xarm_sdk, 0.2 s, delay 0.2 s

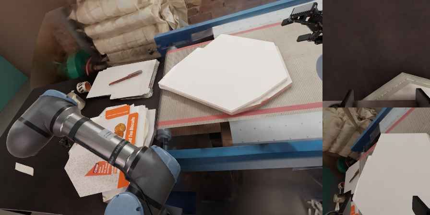R 641 -103 440, 48 74 -48, 5 -57 -82, 88. L 344 1048 53, 0 0 -100, 99 -13 0, 87. Camera -7 5 899, 53 44 -73, 26 -90 -35
right.set_servo_cartesian([641.3, -102.9, 440.4, -120.3, -18.0, -22.9])
right.set_gripper_position(850)
left.set_servo_cartesian([343.8, 1048.4, 53.4, -179.8, 0.3, 82.5])
left.set_gripper_position(845)

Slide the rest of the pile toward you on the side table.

right.set_servo_cartesian([641.3, -103.0, 440.2, -120.3, -17.9, -22.9])
left.set_servo_cartesian([343.0, 1034.0, 64.8, -179.8, 0.4, 82.4])
left.set_gripper_position(850)
